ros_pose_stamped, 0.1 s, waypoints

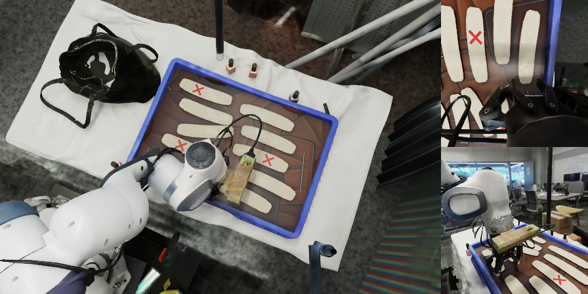R 374 -273 89, -1 -14 -99, -100 5 0, 62. Camera 229 -324 1272, 21 7 -97, 33 -95 0
pose: {position: {x: 0.3736, y: -0.2728, z: 0.0893}, orientation: {x: 0.686, y: -0.724, z: 0.047, w: 0.053}}
gripper: {position: 0.0619}

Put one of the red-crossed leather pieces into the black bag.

pose: {position: {x: 0.3721, y: -0.2744, z: 0.0912}, orientation: {x: 0.688, y: -0.723, z: 0.043, w: 0.046}}
gripper: {position: 0.0622}
